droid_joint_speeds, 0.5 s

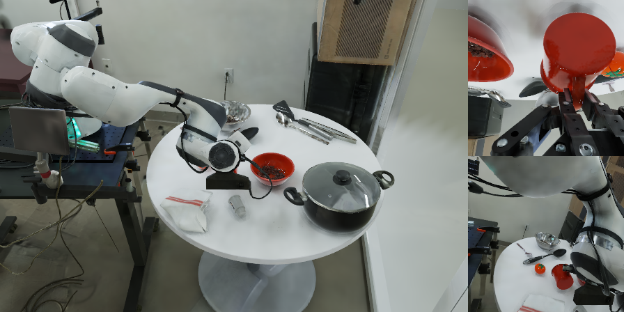R joints -78 74 53 -98 -14 121 -114, 543 -140 111, 2 77 -63, -100 2 0, 14. Camera 562 -1166 924, 1 79 -62, 100 -1 0

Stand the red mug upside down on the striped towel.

[0.40, -0.90, -0.24, -0.69, -0.59, 0.70, 0.87, 1.00]
